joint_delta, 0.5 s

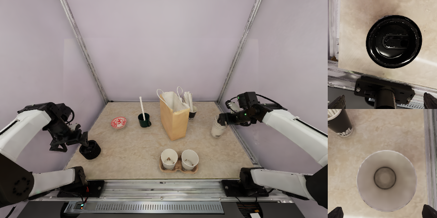R joints 3 64 56 -47 -1 0, 295 -383 190, 56 5 -83, 6 -100 -1, 94. L joints 18 63 58 -85 0 0, 144 445 159, -1 0 -100, 30 -95 -1, 94. Camera -155 -4 663, 77 0 -64, 0 -100 0

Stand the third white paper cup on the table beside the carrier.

R499508499512513505501 L500500500500500500501
